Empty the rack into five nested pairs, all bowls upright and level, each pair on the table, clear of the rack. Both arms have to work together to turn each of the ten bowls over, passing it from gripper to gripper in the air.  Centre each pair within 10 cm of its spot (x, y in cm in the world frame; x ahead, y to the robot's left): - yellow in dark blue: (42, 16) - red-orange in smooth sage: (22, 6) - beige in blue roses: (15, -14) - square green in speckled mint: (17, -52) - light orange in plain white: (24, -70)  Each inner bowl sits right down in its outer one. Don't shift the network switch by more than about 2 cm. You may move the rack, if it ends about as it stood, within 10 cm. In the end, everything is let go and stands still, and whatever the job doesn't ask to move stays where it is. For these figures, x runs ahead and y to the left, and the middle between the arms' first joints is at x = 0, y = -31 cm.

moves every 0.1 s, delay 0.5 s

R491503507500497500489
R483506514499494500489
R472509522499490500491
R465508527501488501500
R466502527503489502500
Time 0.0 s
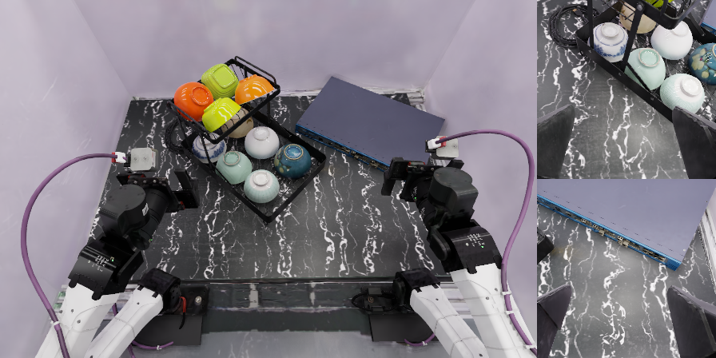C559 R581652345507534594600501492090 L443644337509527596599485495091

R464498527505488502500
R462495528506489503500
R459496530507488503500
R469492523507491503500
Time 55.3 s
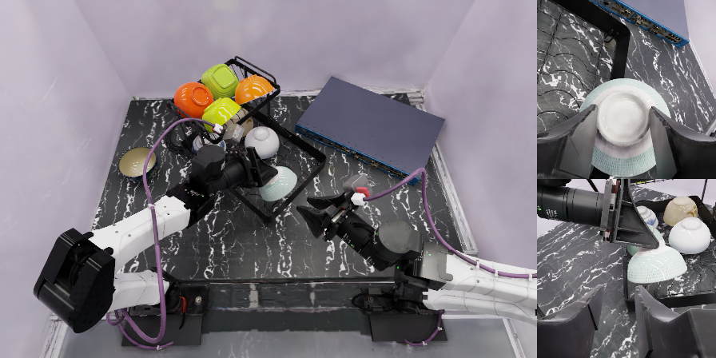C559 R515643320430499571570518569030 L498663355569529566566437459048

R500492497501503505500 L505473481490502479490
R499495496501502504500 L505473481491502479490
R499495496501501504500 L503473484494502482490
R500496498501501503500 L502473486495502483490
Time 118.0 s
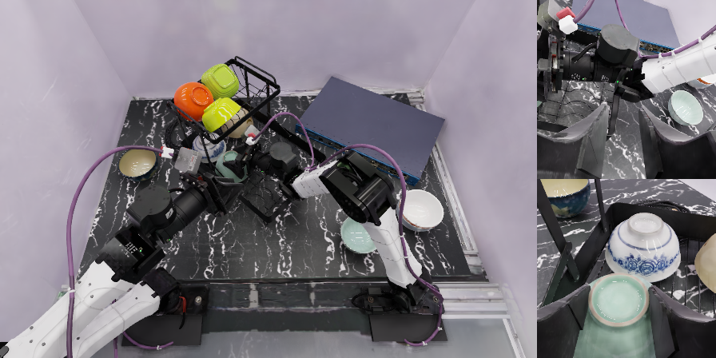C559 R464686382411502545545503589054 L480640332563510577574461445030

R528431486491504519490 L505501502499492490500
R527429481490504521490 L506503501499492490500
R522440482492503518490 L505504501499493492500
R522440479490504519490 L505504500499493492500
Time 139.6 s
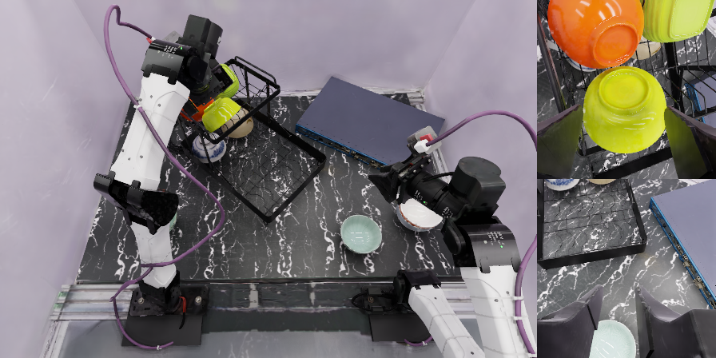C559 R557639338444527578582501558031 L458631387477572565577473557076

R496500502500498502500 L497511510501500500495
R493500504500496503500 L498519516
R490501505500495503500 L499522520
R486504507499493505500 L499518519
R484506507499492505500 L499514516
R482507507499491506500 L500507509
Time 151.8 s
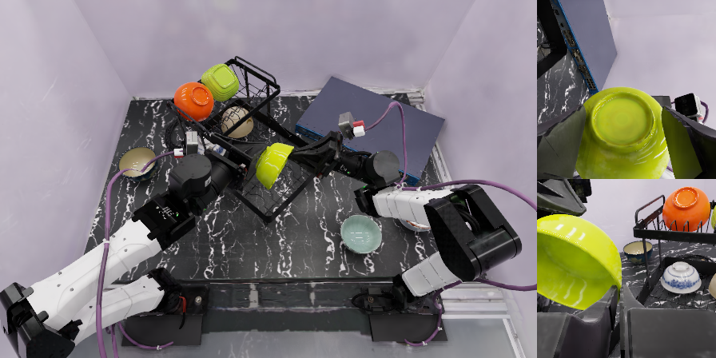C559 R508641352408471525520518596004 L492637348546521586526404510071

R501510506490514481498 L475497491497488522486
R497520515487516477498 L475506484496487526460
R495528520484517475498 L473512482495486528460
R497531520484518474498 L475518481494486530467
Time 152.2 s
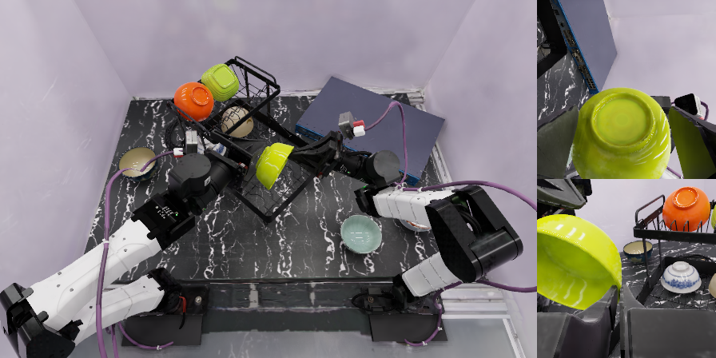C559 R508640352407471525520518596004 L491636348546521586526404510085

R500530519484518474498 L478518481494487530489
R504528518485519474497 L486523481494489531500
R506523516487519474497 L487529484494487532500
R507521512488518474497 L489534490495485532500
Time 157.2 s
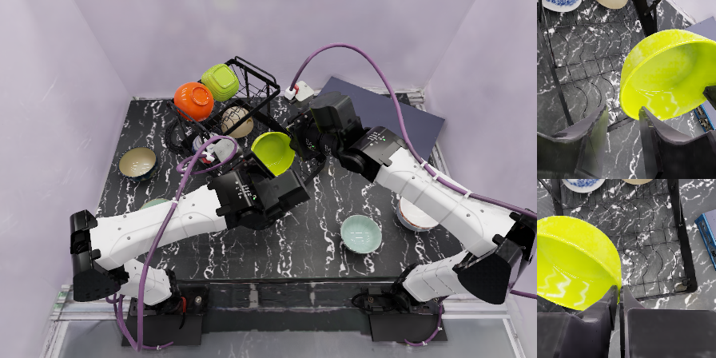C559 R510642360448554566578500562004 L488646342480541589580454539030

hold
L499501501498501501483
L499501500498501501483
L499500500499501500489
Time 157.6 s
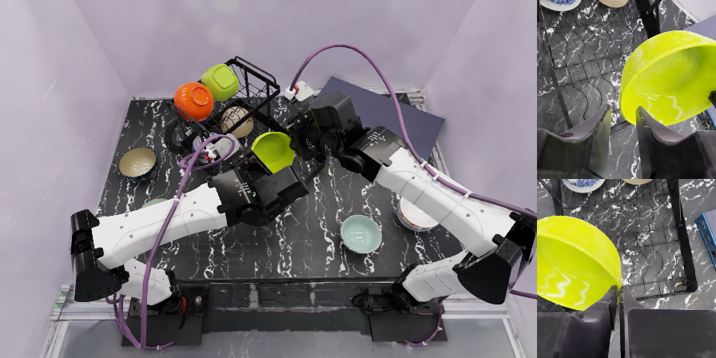C559 R510642360448554566578500562004 L489648344480542588580455540024

hold
hold
L500498500
L500498500500500499494
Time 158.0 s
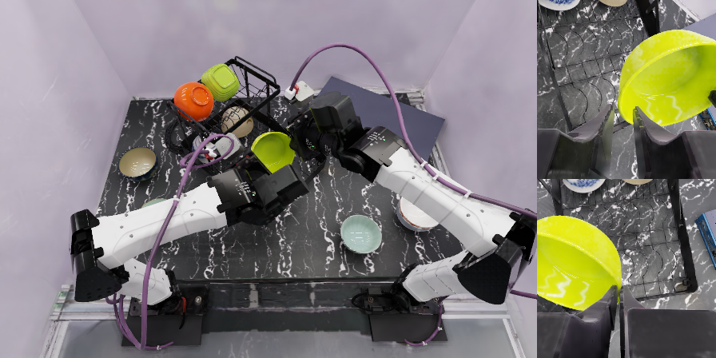C559 R510642360448554566578500562004 L489648344481543588581456539012

L500498500500500499494
L500498500
L500498500
L500498500
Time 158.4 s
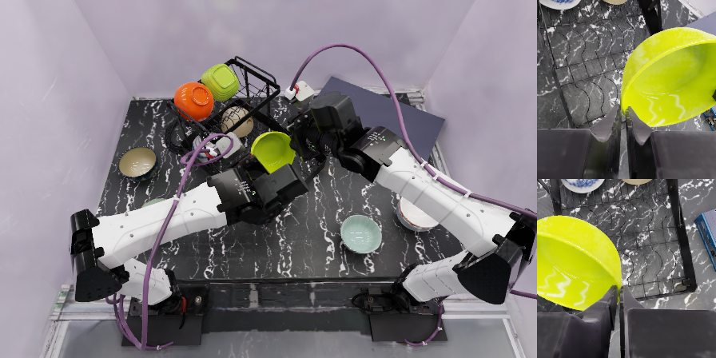C559 R510642360448554566579500562004 L489648344481544588581457539005

L500498500
L500498500
L500498499
L500498499
L500498500
hold
R500500500500500500521
R500500500500500500522
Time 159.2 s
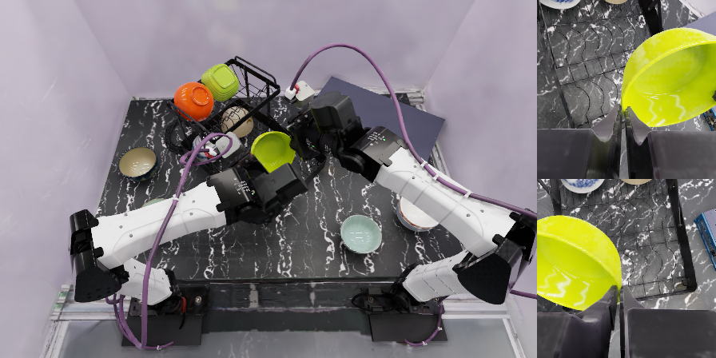C559 R510642360448554566579500562004 L489648344481544588581457539004

R500500500500500500519
hold
hold
hold
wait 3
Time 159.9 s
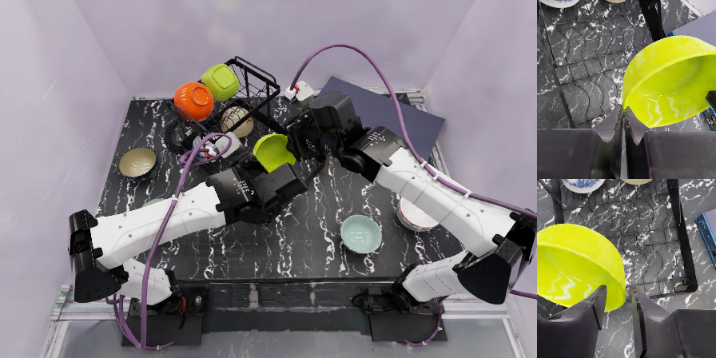C559 R510642360448554566579501562024 L489648344481545588581456539003

R502499499 L499499501
R503498497 L499500502
R508493491 L498501504
R512489486 L497503506
R508487487500499500500 L487501504499497498498
R503490491500498500500 L478499500497496496498
R495495498500498500500 L466496494495494494498
R490499503499497500500 L458496488493492492498
R489501504499497500500 L460499487492492493498
R485501509500497500540 L459503486491492493498
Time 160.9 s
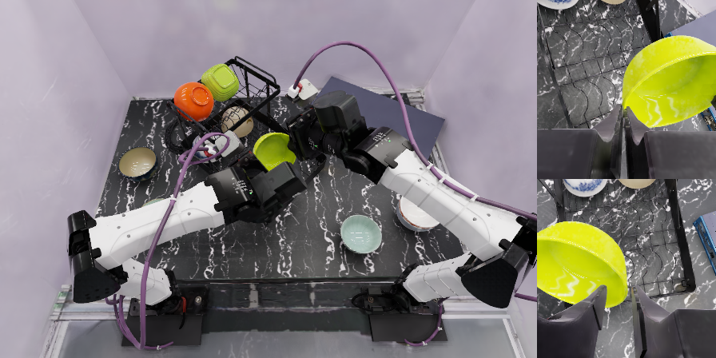C559 R511639359447552567578501562024 L488648345482544588581456539003

R482504511500497500540 L459505485489491493498
R478504514501496501534 L457505484489491492498
R482504512501497501507 L469507487490493495498
R481504514502497502500 L469506486490492494498
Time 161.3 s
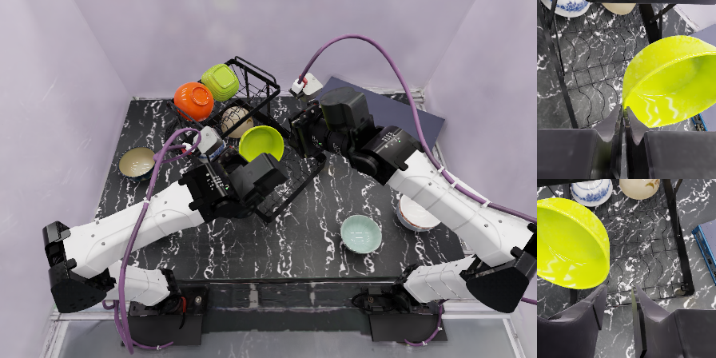C559 R510633358444548568577502563024 L479642344481546587575450544003

R478502516502496502500 L468506487489491492498
R474501518503496503500 L464504487489489491498
R468501523504495503500 L459502489489486487498
R465503525504494504500 L459502491489484486498
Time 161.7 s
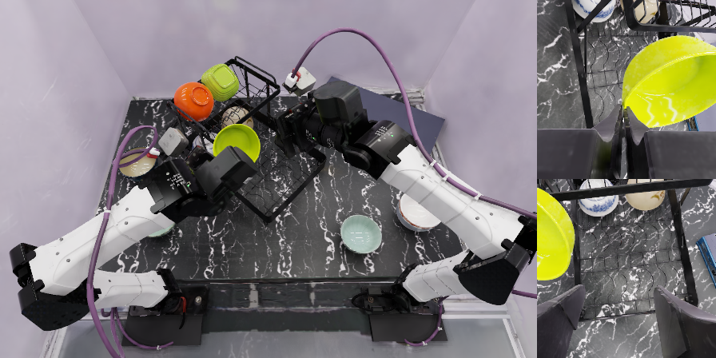C559 R506632360441546567576503565067 L466639341477552582566446553003

R473504520504495503500 L473506494490489489498
R471504521504495503500 L479512501489489489498
R470504522505495504500 L482517507488489488498
R464503527506495505500 L476521516488485486498
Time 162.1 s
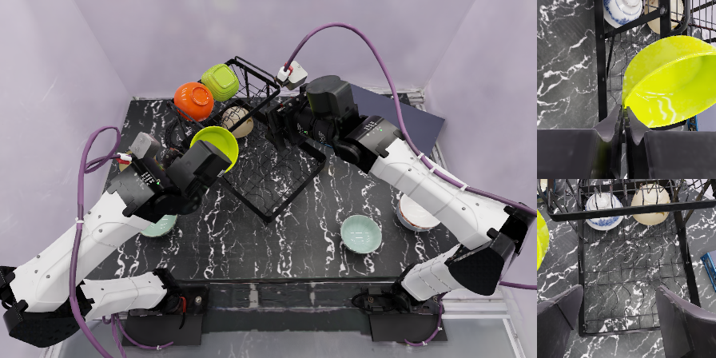C559 R500630364438542566574504567069 L455639338473560575556446563003

R461506529506494505500 L475524522488484486498
R471508521504496503500 L490520520491492488498
R473506520504496503500 L492522523492493488498
R473504519505496504500 L490523526493493487498
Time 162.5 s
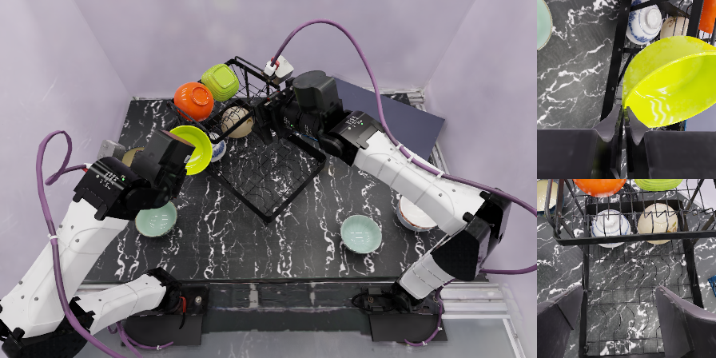C559 R492630370433536565571505570069 L442639336468568566537445575003

R474502519505496504500 L488522526494492488498
R472508520505495504500 L483526528493491487498
R472512520504495503500 L485528529494492487498
R473510519504495503500 L482528529494491486498
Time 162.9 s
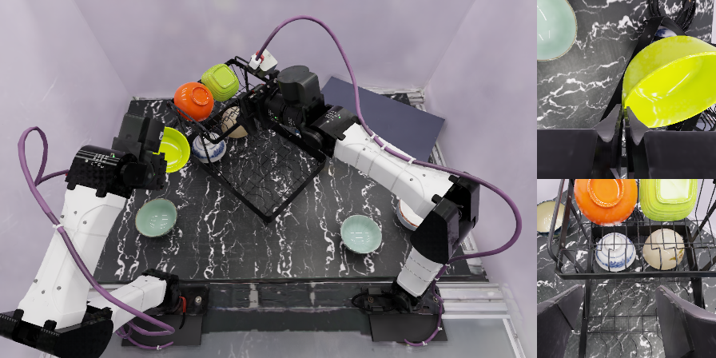C559 R483631377429530564568505573069 L432644340463577552515450585003

R473509520505496504500 L480530530495491486498
R473510519505496504500 L480531530495492486498
R473510519505496504500 L479530530496491486498
R473511518505496504500 L478531529497491485498
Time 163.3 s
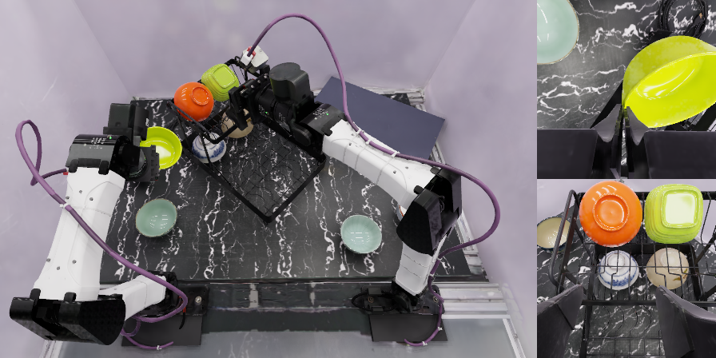C559 R476630382426523563566505575069 L425649345464583542500455589003

R475513517504496504500 L477531530498491485498
R476513516504496504500 L476529530499490485498
R482511512503497502500 L485519525501494489498
R484511511503497502500 L487518524501494489498
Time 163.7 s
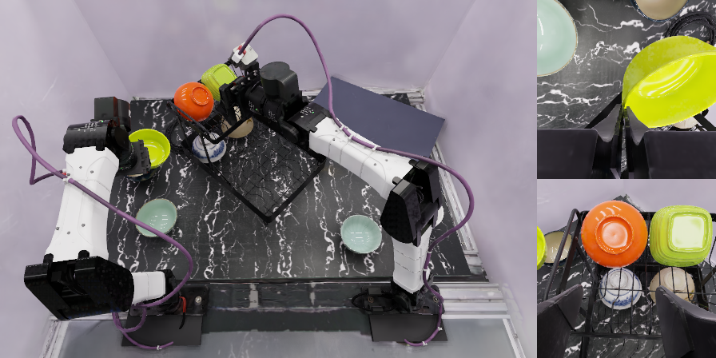C559 R469630387423517561563505578069 L416657351468589532483462591003

R486511509502497502500 L489516521502494490498
R485511509503497502500 L486518520501493489498
R486515509502498501500 L487520518500493490498
R488516508 L492515515501494491498
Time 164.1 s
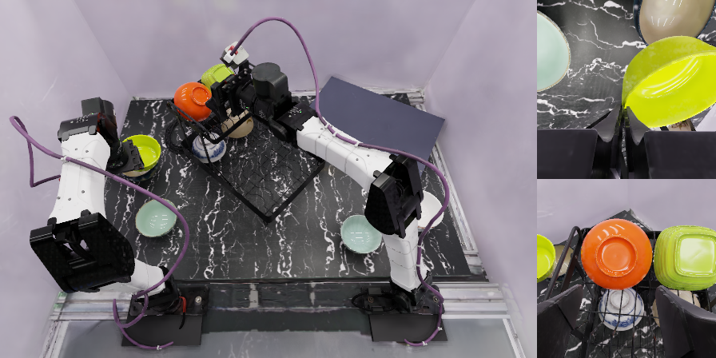C559 R462632392420510560560505580069 L407667357475594522468470590003

R490516507500498500500 L495511514502495492498
R491514506 L496509513502495493498
R492514506500499500500 L496509513502495493498
R492515507 L496511512501495493498
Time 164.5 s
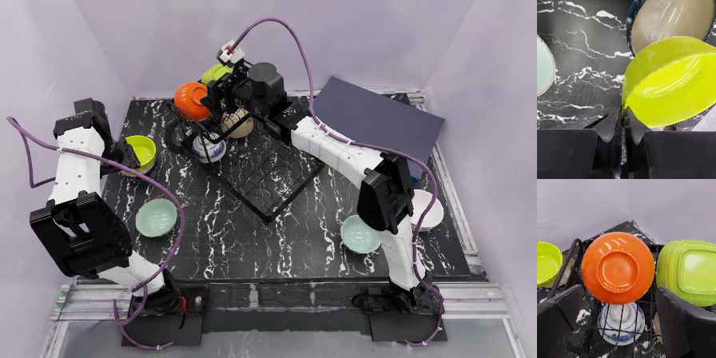C559 R458631394419505558558504581069 L402672361479596520462473589003

R492517507500499499500 L496511511501495493498
R492518506 L496511511501495493498
R492518506500499499500 L496510511501496493498
R493517505 L498508509501496494498
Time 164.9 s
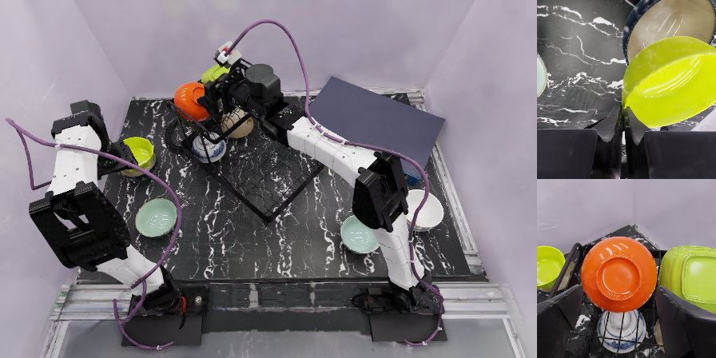C559 R456631395418503557557504582069 L400674363482597519458475587003

R494515504 L500506508501497494498
R495515504 L501505507501498495498
R496515503 L502504507501498495498
R496515504 L502505506501498495498
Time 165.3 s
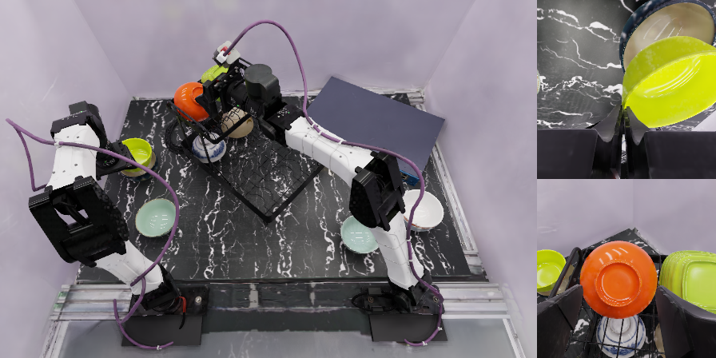C559 R455632396418502557557504582069 L398677364484597518455477586003

R496516504 L502506506501498495498
R496516503 L502505505501498495498
R498512502 L501503504501498497498
R500505501 L501500502
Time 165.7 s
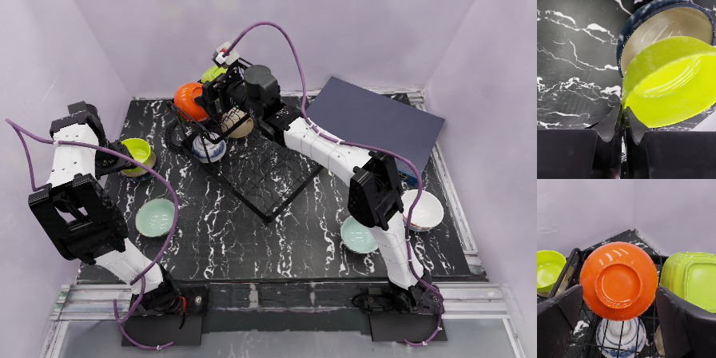C559 R454632396418501557557503582069 L397677365484597517454477586003

L500498501
R501498499 L500499500
hold
R501498500
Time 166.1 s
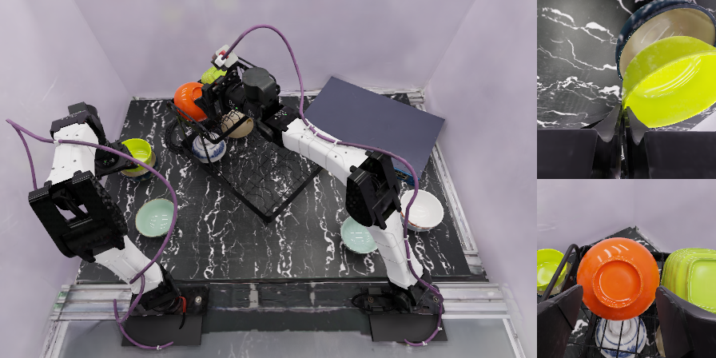C559 R453635397418502557557504582069 L397679365487598517452479585003

hold
R501498500
R501498500
hold
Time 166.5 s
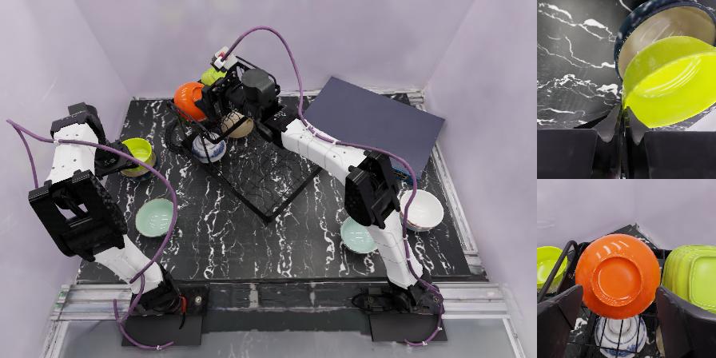C559 R453636397417503556556503583069 L397679366488598518451479584003

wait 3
R498499501500499502496 L497499502
R496498502501499504500 L494499504
R492500504501499505500 L491509507500501499498
R489502505501499506500 L489521509501501498498
R488507506500499505500 L492533507
R488512506498499503500 L496541504500502497498
R490511504498499502500 L501539500499503497498
R491507502 L501533501499503498498
R493505501 L500525502
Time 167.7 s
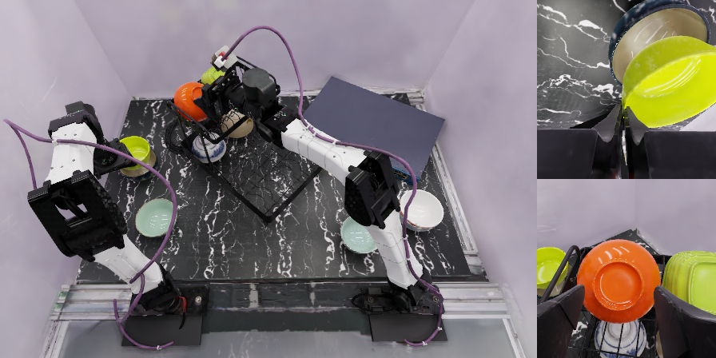C559 R453634398417500556556503583065 L396678367487597519450477583003

R494505500 L500521501
R495506500498499501493 L501518499
R496507500497499501493 L501515498498502499498
R495508500497500501495 L501514498498502499498
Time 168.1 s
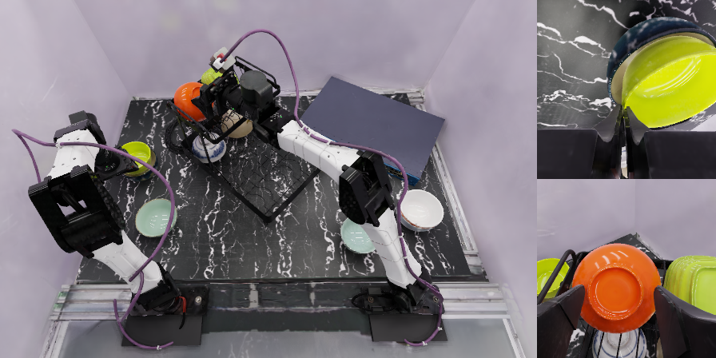C559 R451636399417498556556503583065 L394687368489597520449477583003

R496507501 L501513498498502499498
R496507501 L501514498497502499498
R497505501 L501513497497502499498
R499502501 L501512497497501499498
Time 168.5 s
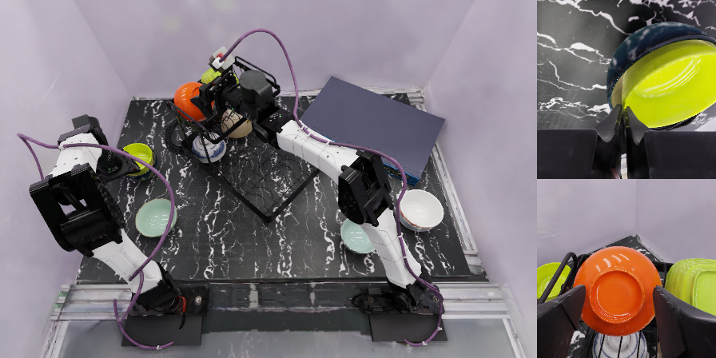C559 R450636399417497555555503583061 L394690369489597521449476583003

L501508497
L500503499
L500501499
hold
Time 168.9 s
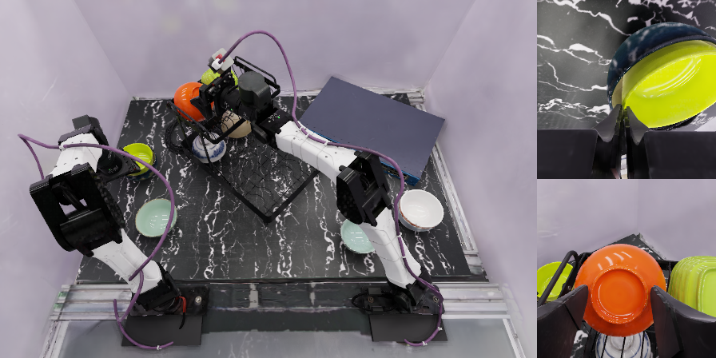C559 R449637399416498555555505584059 L394690369489597521450476583003

R500501500500500500488 L500501499500500500514
R500501500500500500488 L500501499500500500506
R500501500500500500490
R500503500500500499494 L502501497
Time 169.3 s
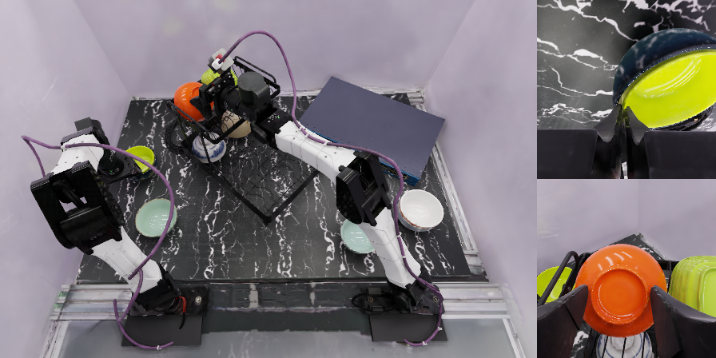C559 R449637399417497555555505583059 L394693368490598520450478584003

R500502500500499499494 L502501497
R500502499500499499494 L502501497
R500502500500500499504 L502501497
R500502500500500499490 L502500497
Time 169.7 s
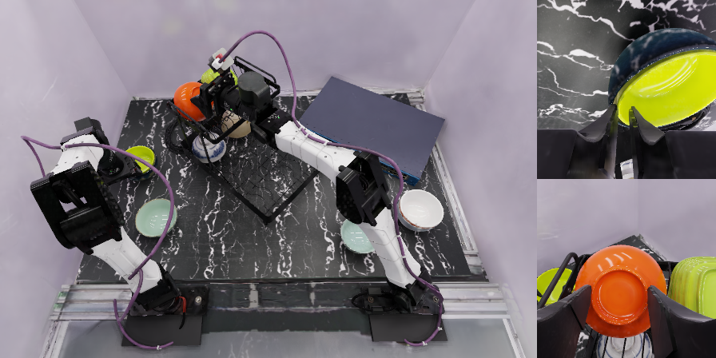C559 R449637400417497555555506583053 L394692369490597521450477584009

R500502500 L502499497
R501496500 L502493496
R502491500 L502488495
R502484499 L503480494
R503479498 L503471493
R507475498 L502469495
